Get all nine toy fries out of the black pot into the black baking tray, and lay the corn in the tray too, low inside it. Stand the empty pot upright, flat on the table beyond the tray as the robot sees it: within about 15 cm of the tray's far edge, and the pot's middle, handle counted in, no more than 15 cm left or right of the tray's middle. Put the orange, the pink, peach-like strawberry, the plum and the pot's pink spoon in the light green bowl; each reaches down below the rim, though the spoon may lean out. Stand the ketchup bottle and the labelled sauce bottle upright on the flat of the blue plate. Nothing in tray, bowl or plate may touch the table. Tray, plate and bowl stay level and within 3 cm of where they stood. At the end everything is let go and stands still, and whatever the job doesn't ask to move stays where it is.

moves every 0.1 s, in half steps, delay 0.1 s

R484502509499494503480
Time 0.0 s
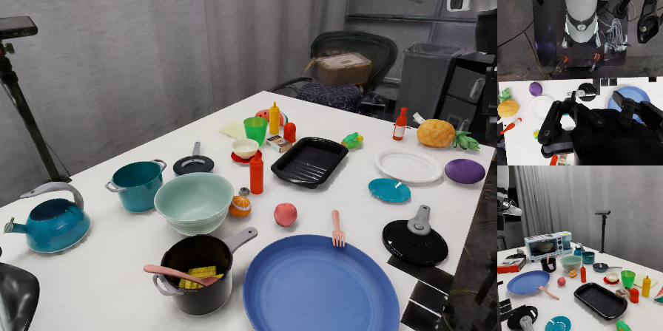C533 R593557354519597485434501425087e672459296

R470506520499488507480
R443510535499478512483
R424512546497470512493
R420512547495470513500
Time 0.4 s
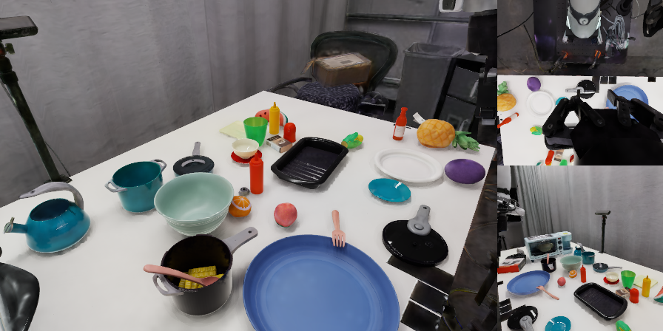C533 R590558357517598487439500421067e670458298

R414516548492468512500
R410518550491464513500
R415516545491468513500
R411516547492466512500
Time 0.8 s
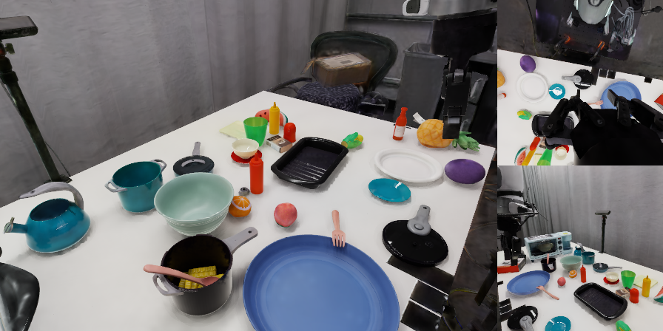C533 R579561363513598487453495412068e662456305

R410516550493464514500
R415512545492466512500
R414514548492466512500
R411514551495464513500
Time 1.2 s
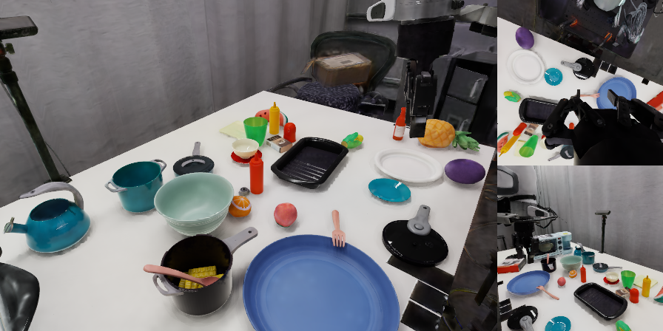C533 R568563370509599487470490405068e653456313

R416514547495466513500
R412516549495466513500
R409516550496464515500
R415514550497466512500
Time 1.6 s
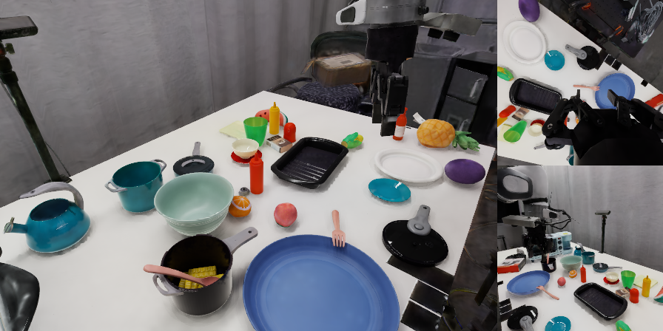C533 R558566376506599487487488402068e644457320

R413516550497464512500
R409516552498464514500
R414514548498466514500
R411516551498466514500
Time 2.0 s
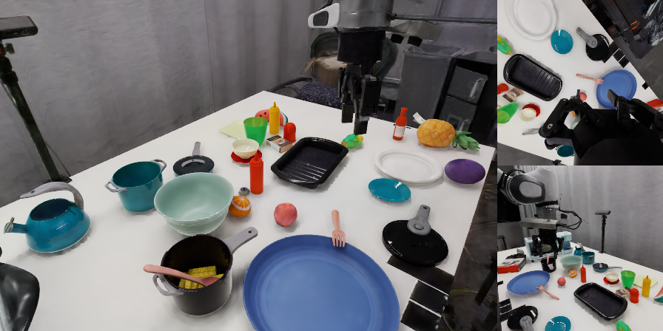C533 R547568383502599487506487401068e636460326

R410516554498464514500
R413516550500466513500
R410516554500464513500
R408518555500462515500
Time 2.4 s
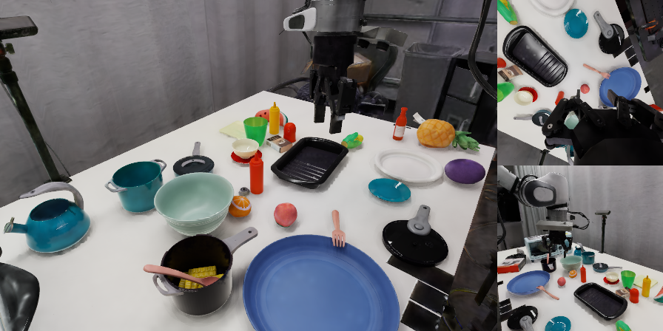C533 R536571389499599487524488404068e627464332

R413514550500466515500
R409516552500464515500
R408518555500462515500
R415516550500466513500
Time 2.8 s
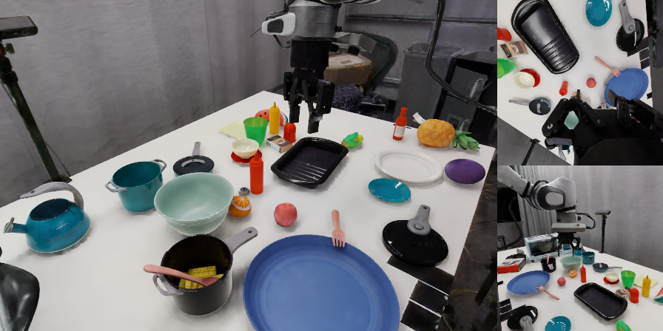C533 R526573396496599488542491410068e620469338

R412518553498464514500
R415520550497462512500
R425516543496466511500
R436520538497474508500
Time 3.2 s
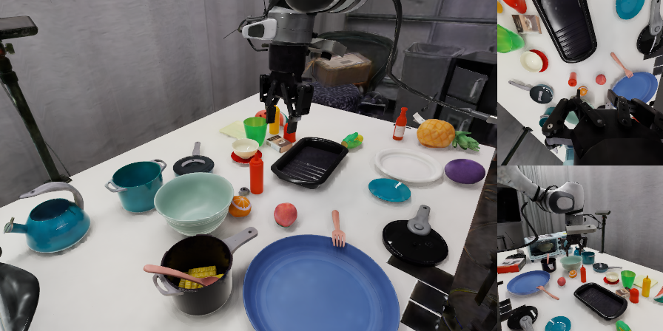C533 R515577403492599488558495419068e613476344

R446520531497480508500
R457518526499484507500
R464516523499486507500
R470512520499488507500
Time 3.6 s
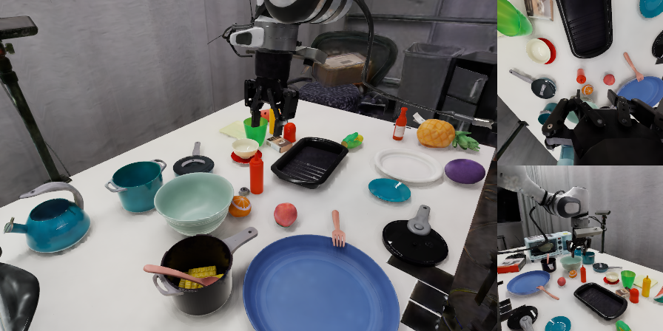C533 R508581407490599488566497425068e608482348

R473508519501490506500
R475506518501492506500
R475506518501494506500
R475506518501494508500
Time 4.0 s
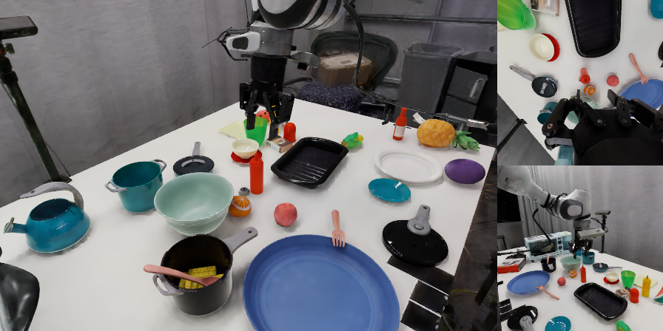C533 R506583409490599487569498427068e606485350

R482504513501496506500
R488502508
R489498505
R489496505
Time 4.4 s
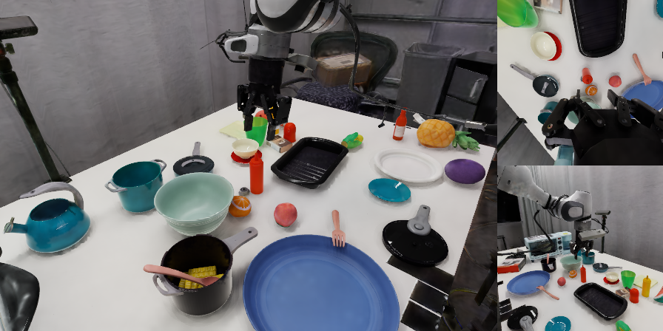C533 R505584409489599488570499428068e605486350

R490496507
R492496506
R492496506
R494496505
R495498504
R496500502
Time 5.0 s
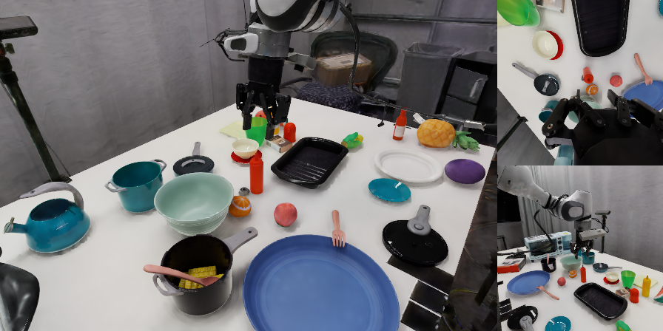C533 R504583410488598488570500429068e606486351

hold
hold
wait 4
R498530501
R494560501
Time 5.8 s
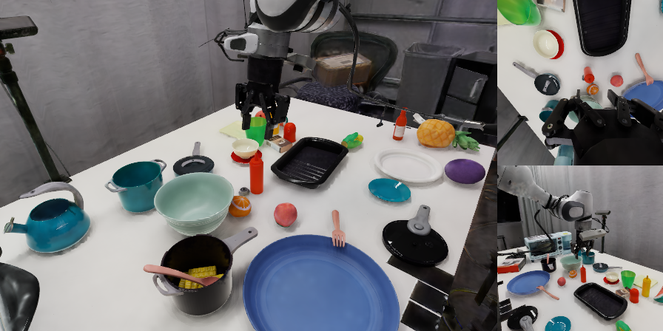C533 R503584410487598488570500429068e605487351

R494576501
R496584500
R497576499
R499562498
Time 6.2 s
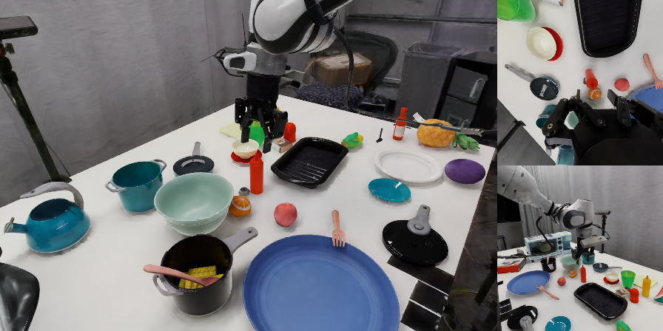C533 R502594411487598487570500429068e603491353

R501542497
R501530497
R501524497
R501522497
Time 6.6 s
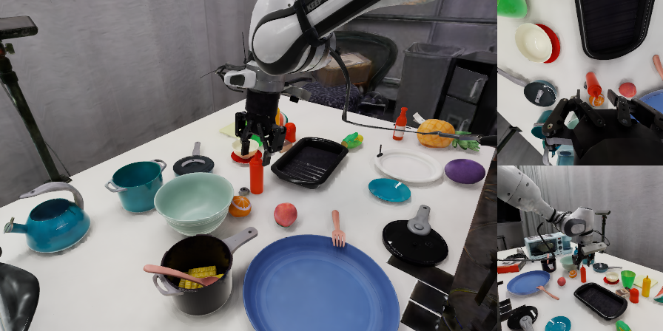C533 R502602411487598487570500429068e601494354

R503522497
R503522497
R503522497
R505520496
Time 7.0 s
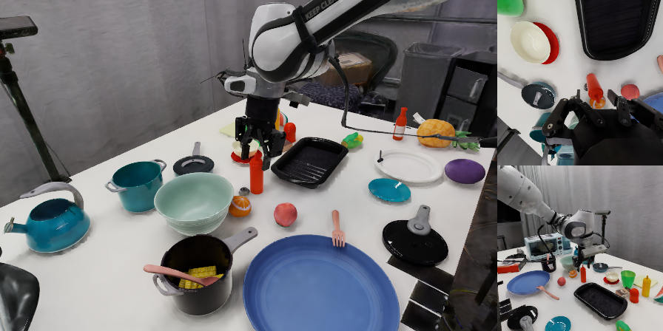C533 R502605411487598487570500429068e601496355

R505518496
R505512496
R505506496
R505502496
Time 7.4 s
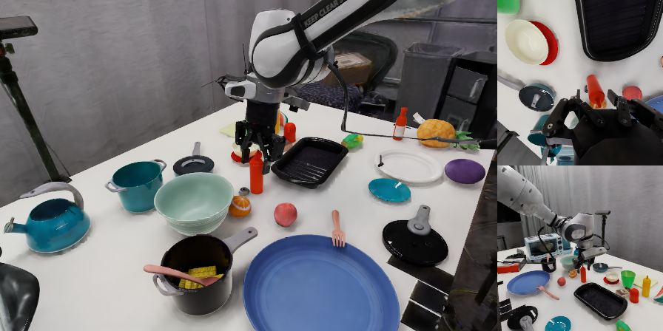C533 R502607411487598487570500429068e600497355

R505500496
R505500496
R505500496
R505500496499498498460
R505498498499498498460
R504498498499500498460
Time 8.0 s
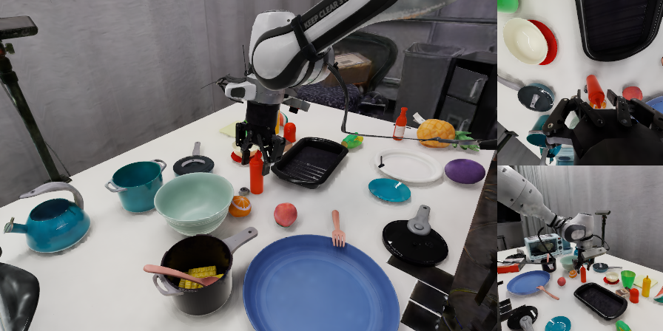C533 R502608410487598487570500429061e600497355

R504498498499500498460
R504498498499500498460
R504498498499500498463
R504498498499500498467
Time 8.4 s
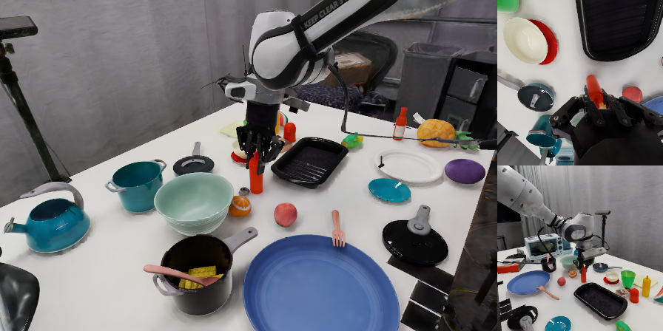C533 R502608410487598487571500429033e600497355

R504498498499500498467
R504498498499500498467
R504498498
R504498498
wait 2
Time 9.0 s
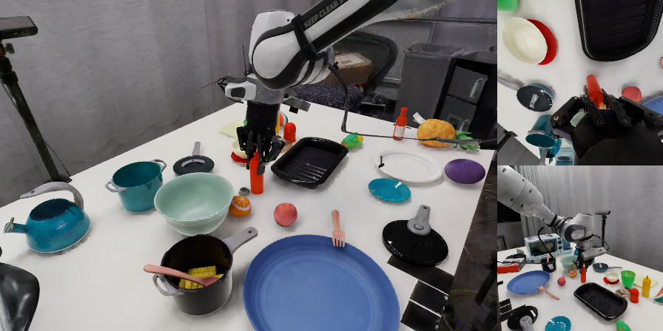C533 R502608410487598487571500429033e600497355

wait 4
R502486505
R507474510
R522446501498500496490
R538424492495500494490
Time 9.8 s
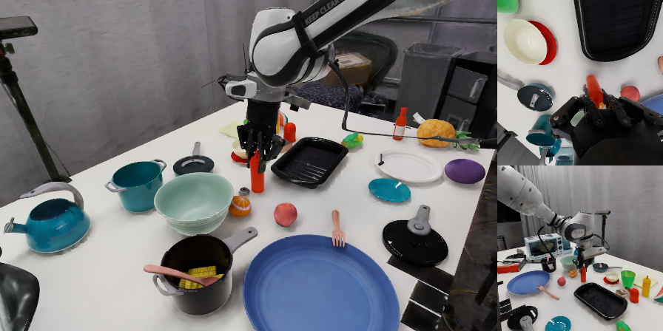C533 R503606410488598486571499429033e601495355

R529416458500506500490
R518416428505510506490
R514440401505512506490
R515462388504512505490
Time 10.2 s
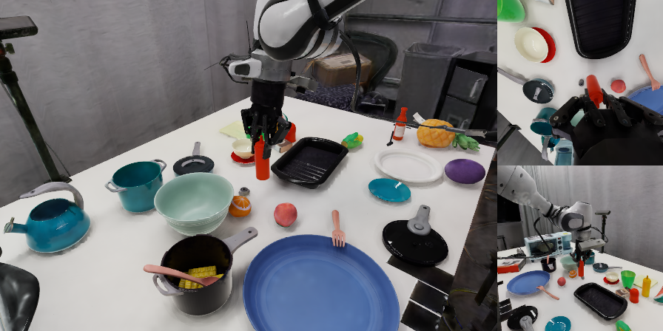C533 R506594406488598486569498428033e605488352

R519478388503512503490
R516492420503510503490
R517494426503510503490
R514494425502512505490
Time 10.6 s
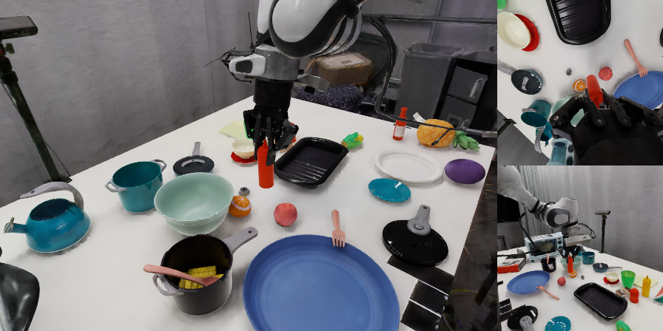C533 R508590391488598487567498426033e610478344

R514494415502514505490
R508494430502510505490
R508492426502510505490
R508492422502512505490
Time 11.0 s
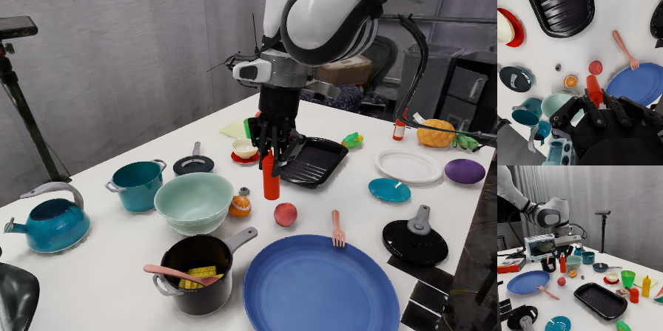C533 R510589380488599488565498424033e613474339

R508494411502512505490
R505494429501510506490
R506496427501510506490
R507498424501512506490
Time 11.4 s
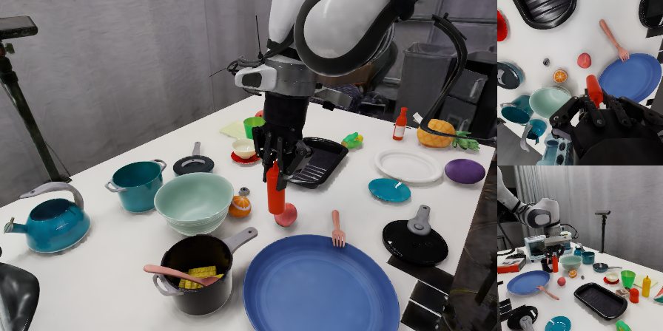C533 R511589368488599488562498422033e615470334

R507500413502514505490
R502498431502512505490
R503500428502510505490
R504502426503510507490
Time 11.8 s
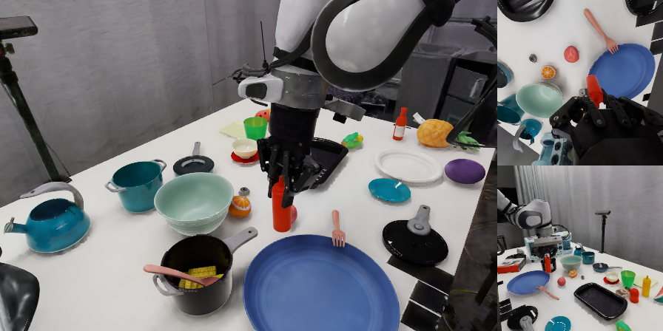C533 R513590356488599488559498419033e617467329

R506504416503512507490
R503502435502510505490
R504506432502508505490
R503508430503510507490
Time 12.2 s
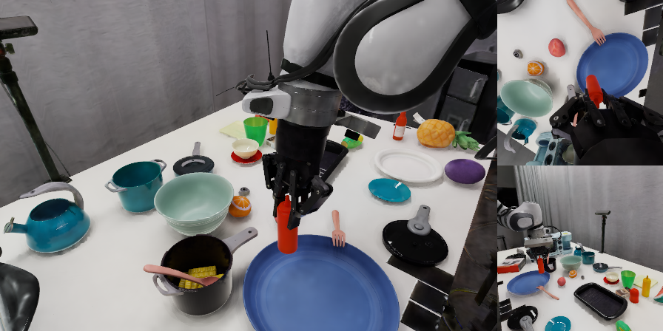C533 R515591345488599489556498417033e619466325

R504512421503510507490
R505524419503510507490
R503528430504508505490
R502530446504508505490
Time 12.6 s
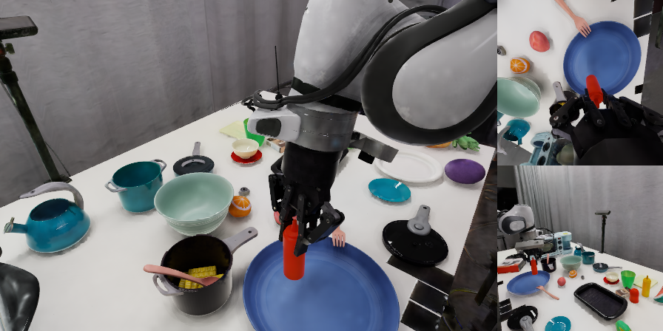C533 R516594333487599489554498416033e620465322

R497522469505506506490
R491524484505504506490
R487526495503504507490
R484530499502504505490
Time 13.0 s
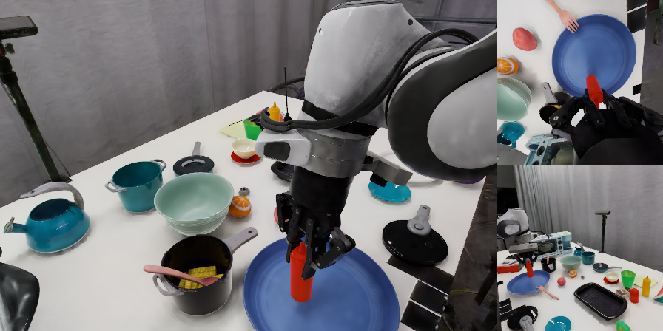C533 R518598327487599490552499415033e619465321

R481530498502502505490
R481530498
R479522498502502505490
R479522498502502505490
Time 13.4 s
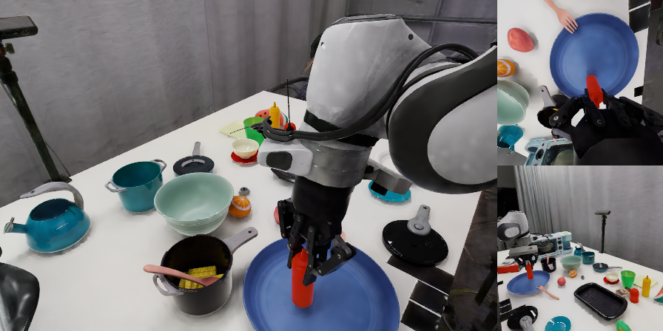C533 R519601327487599490552499414033e618466321

R479522498502502505490
R479524498502504505490
R479520498501504506490
R481516498500506504490
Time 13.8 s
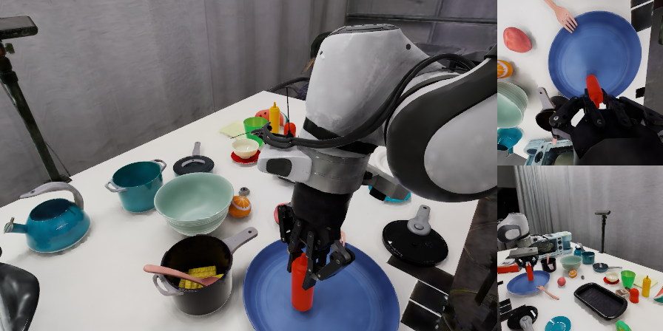C533 R519603327487599490552499414033e617466322

R481510498500504504490
R479506498501504506490
R479506498501504506521
R479506498501504506521
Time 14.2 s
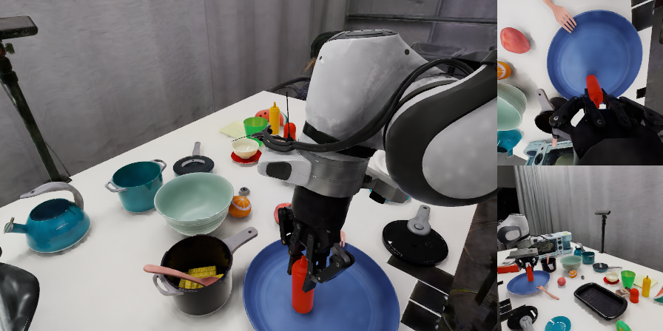C533 R519604327487599490551498414033e616467322

R483506497500502504521
R488506497501502502515
R492502497500500500506
R493500499
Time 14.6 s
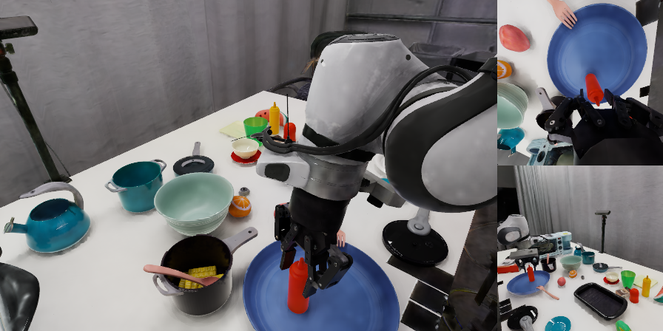C533 R517605327485598491550500413054e615467322

R495498502
R497498503
hold
hold
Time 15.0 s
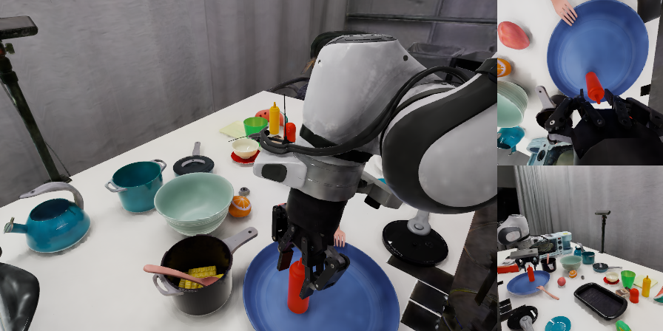C533 R516605326484598491550500413054e614468322

R503500503
R503500503
hold
hold
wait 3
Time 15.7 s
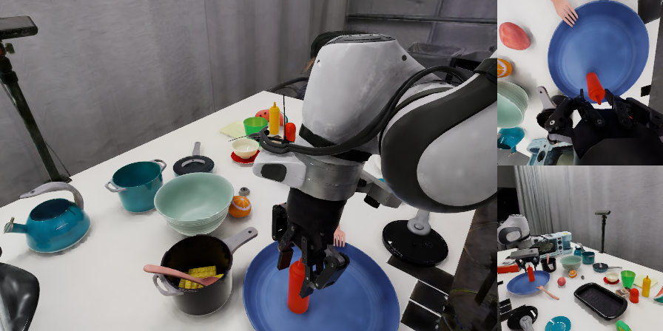C533 R516605327485598491550500413054e614468322

hold
hold
R502484499
R502468499
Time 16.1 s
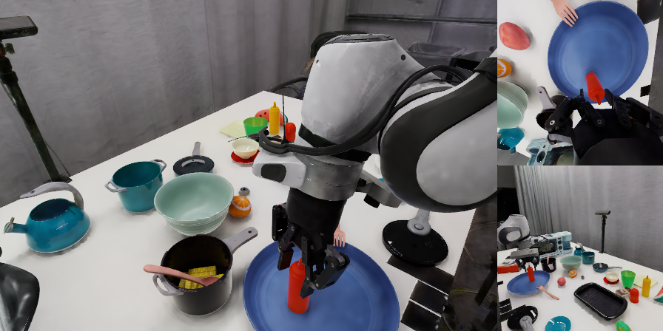C533 R516605327485598491550499413054e615468322

R501434497500502496500
R502402495499502492500
R464386499501506493500
R427382503504512494500
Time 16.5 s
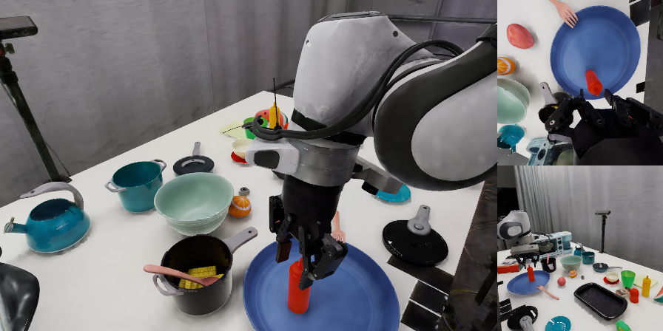C533 R515598327488599490550497413054e616466322

R408406505505512496500
R402434503503512497500
R403460504501512497500
R422484502499510498500
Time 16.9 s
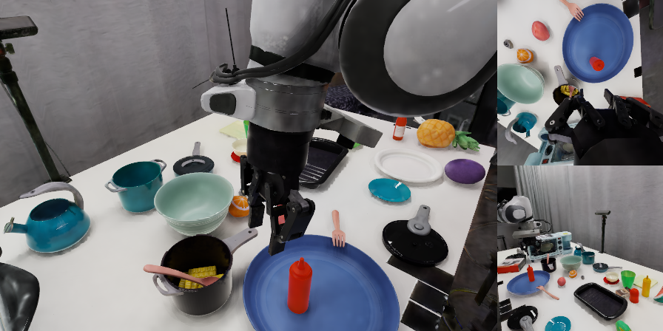C533 R504581327489599493545499411054e617466320

R417496505499508498500
R409498504500508496500
R399494504500510496500
R414496500501508497500
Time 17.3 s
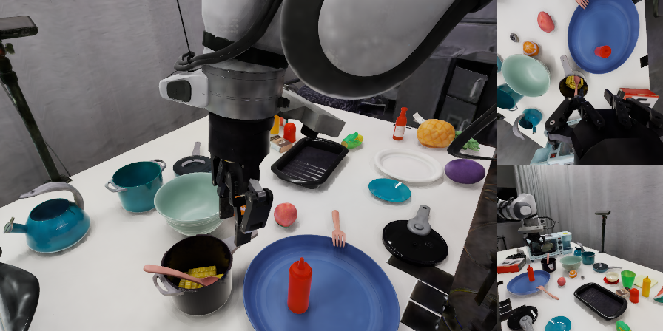C533 R493578328491599494541499409054e610471322

R410498499499508498491
R408498500501508497491
R404498502501510497493
R410498501499508498500
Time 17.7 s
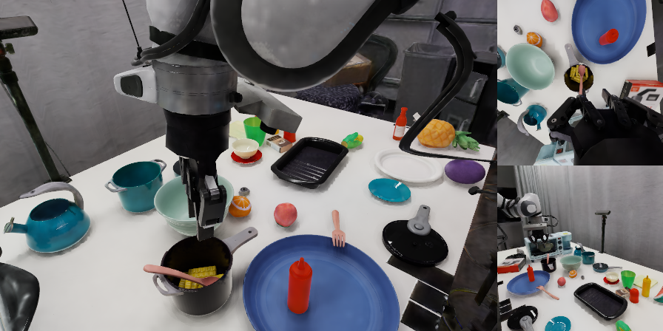C533 R481577329492600496538499407045e601478322

R419508502499508498500
R431516503500506500500
R442520502
R450518501498504501500
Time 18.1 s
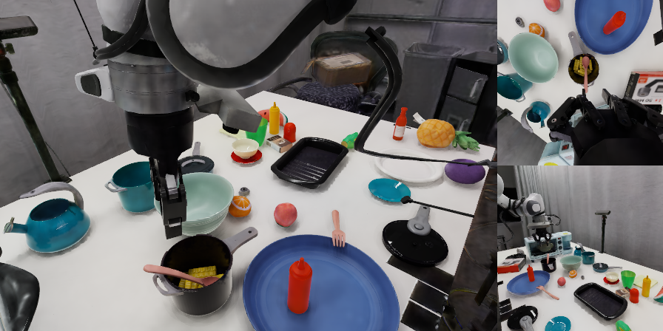C533 R472577329493600497535500406045e593486322

R458514499
R464510499
R467510500500504500500
R471510498
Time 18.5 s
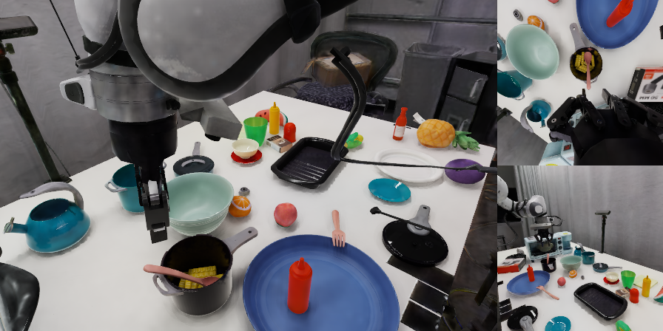C533 R467579329493600497534500406045e589492323

R472506497
R475504498497502503500
R479502498
R487502500
